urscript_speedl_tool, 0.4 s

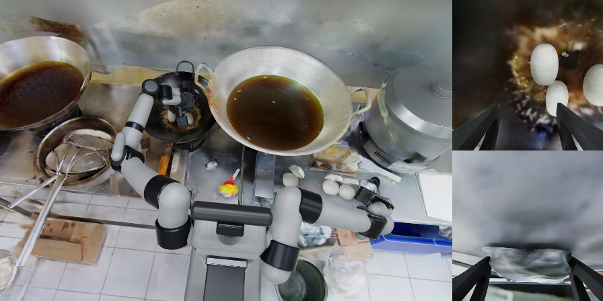R 684 1170 448, 32 81 50, -84 0 54, 71. L -163 926 763, 18 93 33, -97 22 -8, 52. Camera 1185, 1 86 51, 100 -1 0

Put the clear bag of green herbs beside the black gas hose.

speedl(in_tool([-0.023, 0.001, -0.034, 0.00, 0.00, 0.00]), a=5) # right
rq_move(63) # right
speedl(in_tool([0.000, 0.000, 0.000, 0.00, 0.00, 0.00]), a=5) # left
rq_move(108) # left
